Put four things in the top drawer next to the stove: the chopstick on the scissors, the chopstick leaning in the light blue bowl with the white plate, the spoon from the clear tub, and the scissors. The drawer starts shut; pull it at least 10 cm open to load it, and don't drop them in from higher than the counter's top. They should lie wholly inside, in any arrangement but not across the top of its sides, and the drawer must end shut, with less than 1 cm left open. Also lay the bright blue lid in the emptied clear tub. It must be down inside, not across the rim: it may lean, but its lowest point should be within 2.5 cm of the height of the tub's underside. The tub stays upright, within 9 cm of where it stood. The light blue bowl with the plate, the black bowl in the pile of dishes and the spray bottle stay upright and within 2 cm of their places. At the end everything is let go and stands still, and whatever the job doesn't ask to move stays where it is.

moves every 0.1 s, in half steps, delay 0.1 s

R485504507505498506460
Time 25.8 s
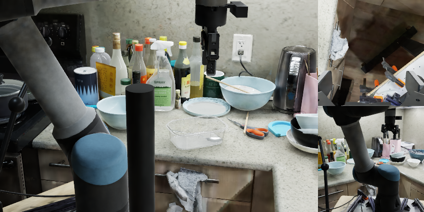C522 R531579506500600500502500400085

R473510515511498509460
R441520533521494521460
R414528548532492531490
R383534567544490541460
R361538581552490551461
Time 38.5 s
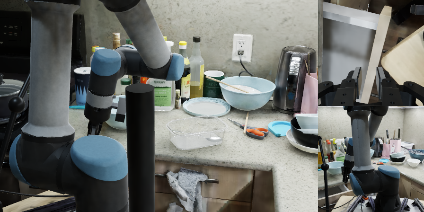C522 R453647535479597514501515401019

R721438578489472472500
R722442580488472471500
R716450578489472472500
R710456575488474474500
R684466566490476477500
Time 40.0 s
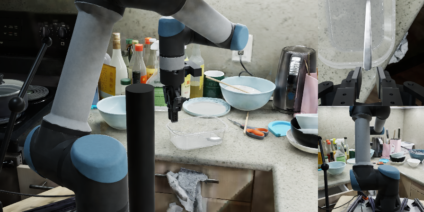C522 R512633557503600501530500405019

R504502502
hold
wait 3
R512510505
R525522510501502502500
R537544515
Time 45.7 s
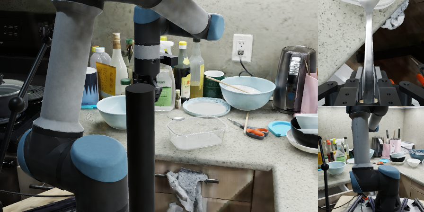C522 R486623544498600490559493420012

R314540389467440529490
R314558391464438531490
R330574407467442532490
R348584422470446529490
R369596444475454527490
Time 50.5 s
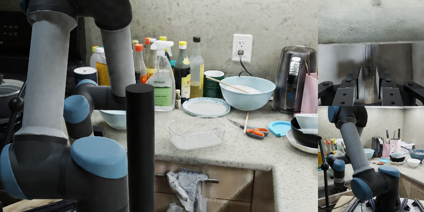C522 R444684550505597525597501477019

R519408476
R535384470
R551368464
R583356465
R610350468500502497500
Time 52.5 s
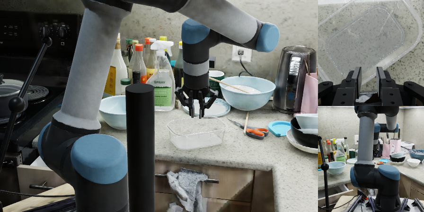C522 R533630556507596526596500474019

R695550545
R662554540503502500500
R632554534
R602546526
R578538520
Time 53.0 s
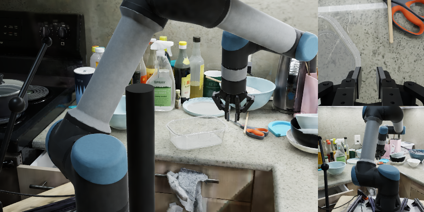C522 R560636563507596527596501472019

R557530517
R543524513
R529516509
R518512506
R511506504
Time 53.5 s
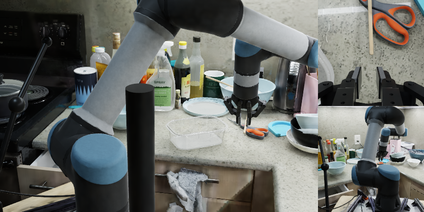C522 R569641565507596527596501472019

R505504503
hold
hold
hold
hold
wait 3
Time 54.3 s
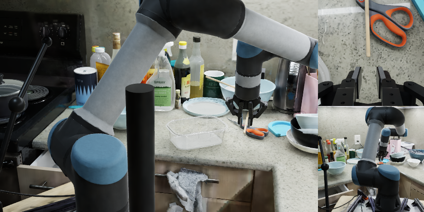C522 R570641566507596527596501472019

R504508517500498500500
R509514535499496498500
R515534554500494497500
R518552567500492497500
R515560561502494499500
R512564550
R509556535
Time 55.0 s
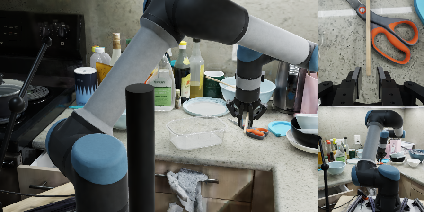C522 R572646573507596527597500475019

R505548524
R503534516
R504520510
R502512506
R501506504
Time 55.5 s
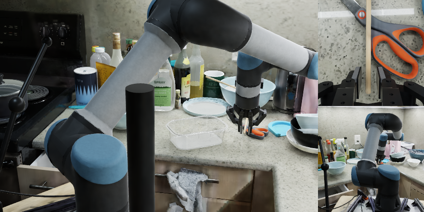C522 R573653576507596528597500476019

hold
hold
hold
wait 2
R500498500500500500481
R500498500500500500481
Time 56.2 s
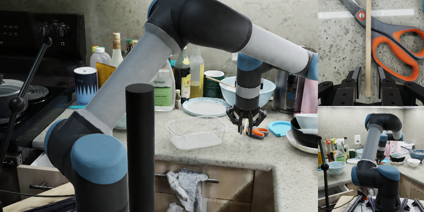C522 R573653577507596528597500476019

R500498500498500501481
R499496498
R498496483498500501493
R497496466500500500494
R497496444500500500494
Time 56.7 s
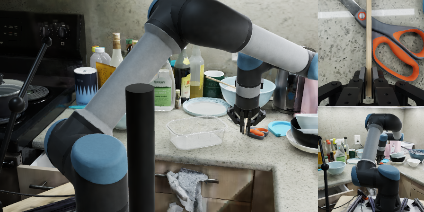C522 R573653577507596528597500476006

R497494429500500500494
R496492419
R494490413
R494472423
R495454436
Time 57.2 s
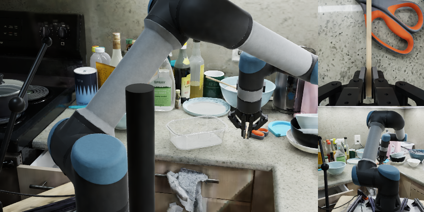C522 R572653567506596527597501476006

R497432450
R499414462
R498416470
R498422476
R498436483
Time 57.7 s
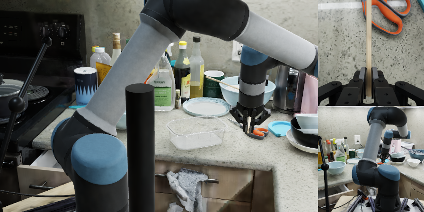C522 R572643559506596527597501476006

R500446487
R501462492
R500474494
R502482496
R503488497
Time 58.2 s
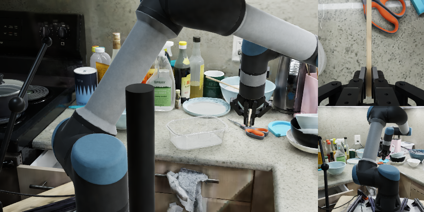C522 R571637558506596527597501476006

R503490497
R502492499
R502492499
R502494499
hold
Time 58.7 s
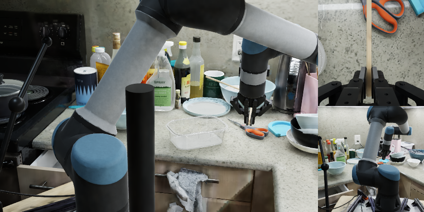C522 R571636558506596528597501476006

hold
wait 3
R482496494
R465490488
R430474474497496500494
R398460461496496501494
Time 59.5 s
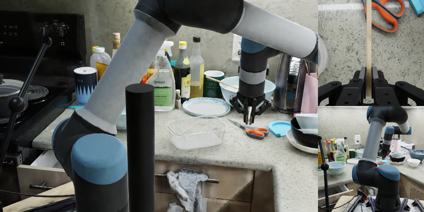C522 R570635557506596528597500476006

R362446447494494502494
R336436438493492501494
R317434429491490502494
R306434422490490504494
R299438417487490503494
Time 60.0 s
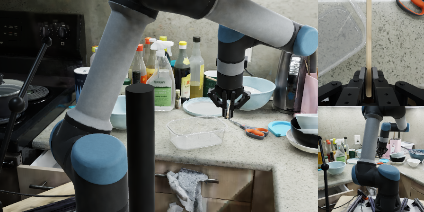C522 R550627549505597525598500479006

R296442414485490505494
R295448410481490506494
R294452406478490506494
R293460401476492505494
R293468398473492505494
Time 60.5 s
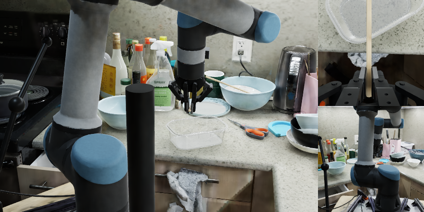C522 R520617537502598517599501484006

R295476394468492506494
R297484390466492506494
R297496387461492507494
R298504386458492507494
R301518389456492507494
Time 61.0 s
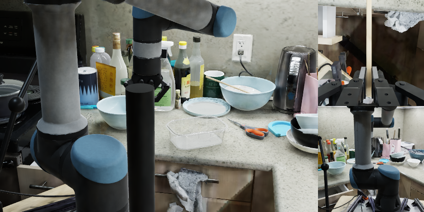C522 R486614520497600499599502488006

R305528391454492508494
R324542409456494507494
R342554425458494507494
R364570456464496504494
R381586479470496505494
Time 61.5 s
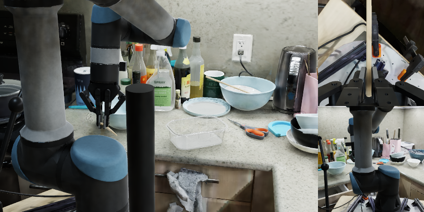C522 R459619507494597478599504491006

R400596507477498504494
R416602531484500503494
R434606552491500502494
R445608568498502501494
R457602579506502500494
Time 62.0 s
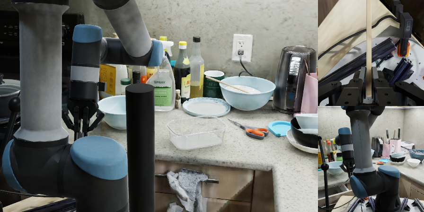C522 R446632509492595469599505491006

R466598583508502501494
R474594583511502498494
R478590582511502498494
R481588582513502497494
R484588583514502498494
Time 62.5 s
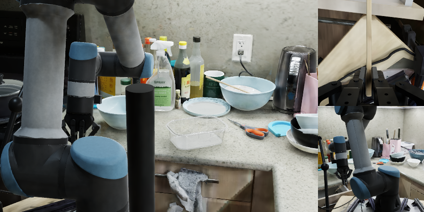C522 R441646521492596473599505490006

R485586584517502496494
R486584588520504496494
R489580589523504493494
R489576589528504492494
R491574584530504492494
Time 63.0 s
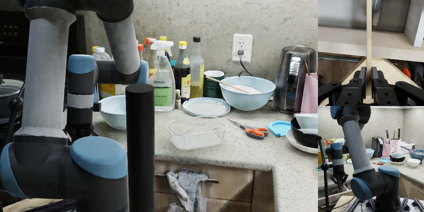C522 R439659535494598484599504489006

R493572577533502492494
R493578572537502491494
R494582566542504490494
R493588553545504490494
R493592543546504489494
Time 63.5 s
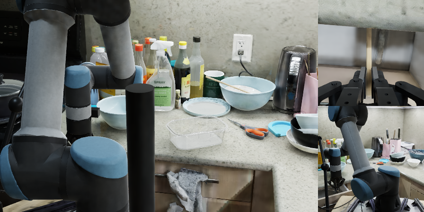C522 R438670547499600503599502488006

R494584529540504492494
R493574519533504492494
R495560510526502493494
R495548504520502496494
R497534500513500497494
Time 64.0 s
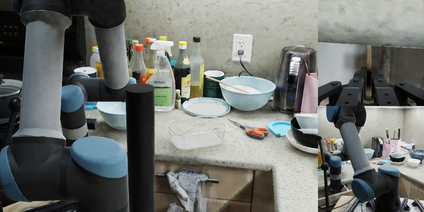C522 R438681551503597523599500486006

R497524497507500499494
R499516496
R499510496
R499508496
R499506496
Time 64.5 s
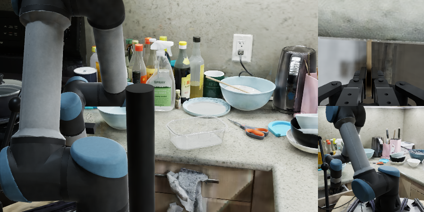C522 R437683551503596526599500486006

R499506496
R499504496
R500502497
R499502498
hold
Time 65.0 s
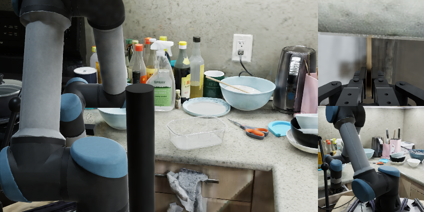C522 R437684551503597525599500486006

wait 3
R501498502500500500523
R501498502500500500523
R501498502500500500523
R501498502500500500523
R509482498500502500514
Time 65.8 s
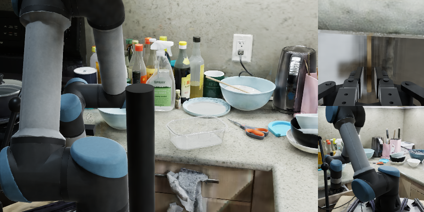C522 R437684550503597525599500486022

R517466496
R531440489499504498500
R541418483499506498500
R561392476499508498500
R577374473499508498500
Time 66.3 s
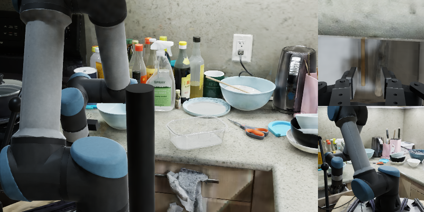C522 R440678550504597525599500485029

R598364476500510497500
R614362478500510497500
R633364491500512497500
R649366504502514496500
R665374519502514496500
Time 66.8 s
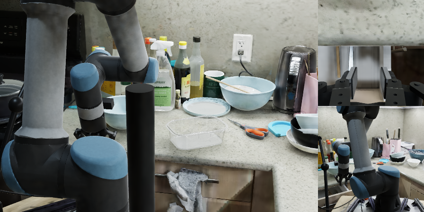C522 R455658547506597524598499480029

R676380533502514496500
R685390546503514495500
R692398554503514495500
R697408563503516495500
R701416567503516495500
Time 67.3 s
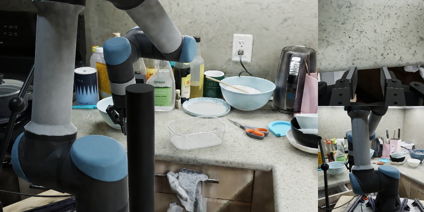C522 R484640553511596525596496472029

R705432572503516495500
R707444575503516495500
R709458576506514495500
R710470578506514495500
R711482579506514495500
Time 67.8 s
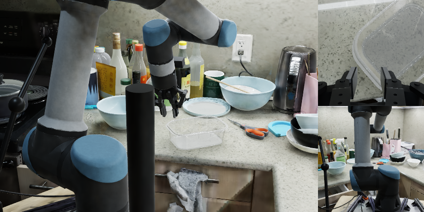C522 R512631563515596525593495465029

R711492579506514495500
R713502581505514496500
R713510581505516496500
R711522579506516495500
R710530580506516495500
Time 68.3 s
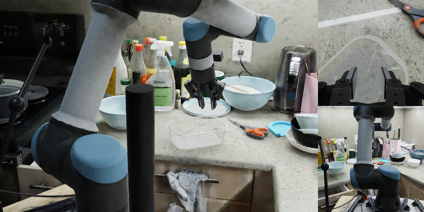C522 R547630577520594527590493457029

R708540579506514495500
R706548579506514495500
R692552572505514493500
R677552567503512495500
R648548555503510495500
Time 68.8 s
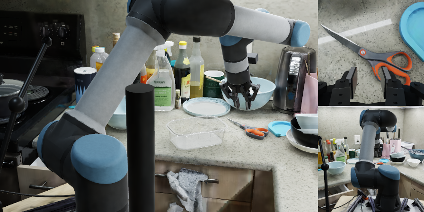C522 R577636589525593528586492450029

R623542544503508497500
R594534532503508497500
R572528525502506499500
R554520520
R541516514
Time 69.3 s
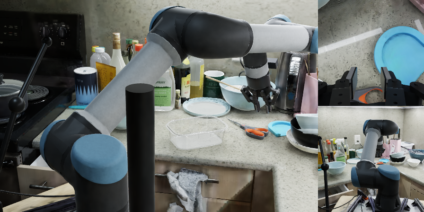C522 R592641595527592528584492447029

R529512509
R518508506
R510506502
R506504500
R503504500
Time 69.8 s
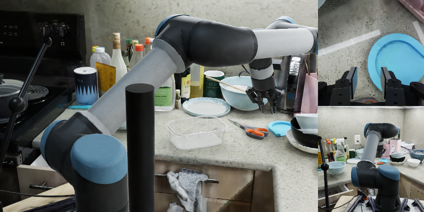C522 R596642596527592528584492446029

R503504500
hold
hold
hold
hold
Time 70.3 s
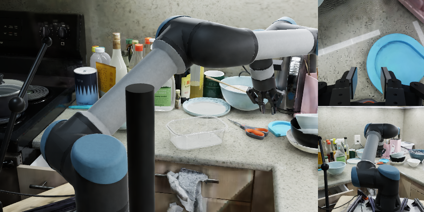C522 R596643596528592528584491446029

hold
R504512505502502499500
R509528508
R516546515502504499500
R521562519
R520562520
R520560520
R514548517
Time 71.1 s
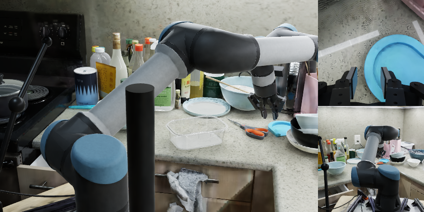C522 R599649598528592528583491444029

R510540515
R508526512
R502516509
R501508507
R500504506
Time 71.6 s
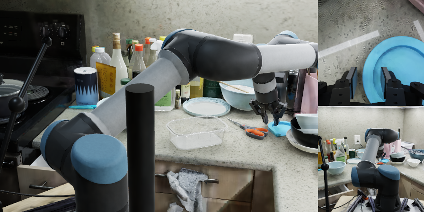C522 R601655599528592528583491444029

R498502504
R498502504
hold
hold
hold
hold
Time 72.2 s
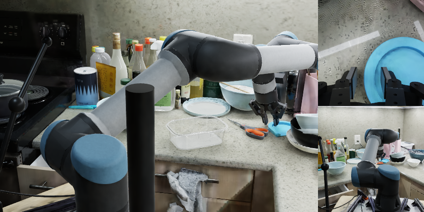C522 R601655600529592528583491444029

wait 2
R502498499500502500471
R502498499500502500471
R502498499500500500471
R500496500
R492478499500500500484
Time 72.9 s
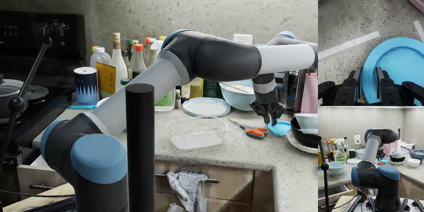C522 R601655600529592528582491444012

R483460499500500500488
R470436496500500500488
R461414494500500500488
R459412493
R461416491
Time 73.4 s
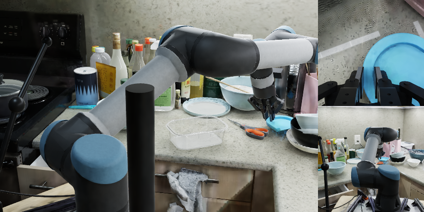C522 R598650600529592528582491444012

R468432493
R474444494
R482460494
R489474496
R493482498
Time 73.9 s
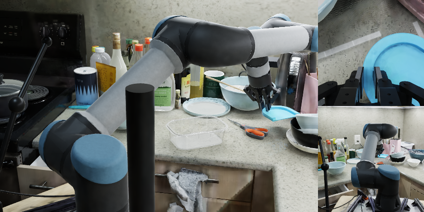C522 R594641599529592528582491444012

R496488498
R496490498
R496492498
R497492500
R499494498
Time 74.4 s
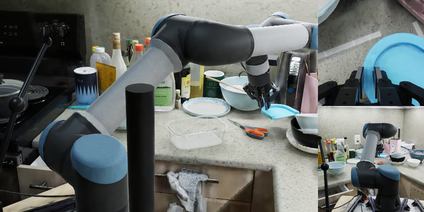C522 R593639599529592528582491444012

hold
hold
hold
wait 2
R483498496504500502490
R467494492508500503490
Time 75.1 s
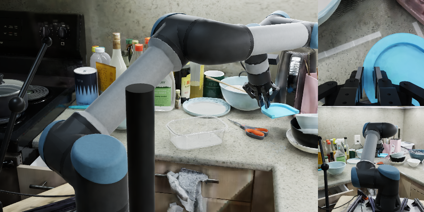C522 R593638599529592528582491444012

R429482479518498508490
R396472468526498512490
R360460452534498515490
R333452438541498517490
R322446432544498520490
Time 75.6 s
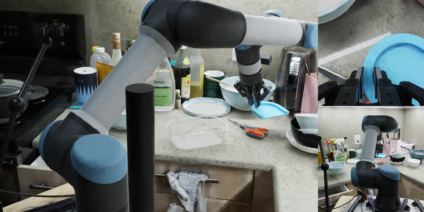C522 R581635595524590537583501444012

R317442429545498519490
R318444430545500519490
R321448433544500517490
R320460436543500519490
R319470437543498519490
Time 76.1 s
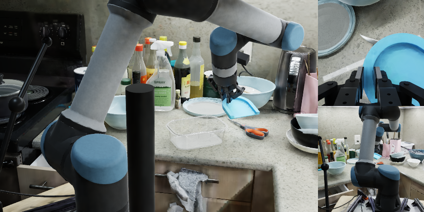C522 R552626584515579559582523448012

R328492445541498517490
R339512451537498515490
R368542463532498512490
R393566474528498511490
R428584481519498507490
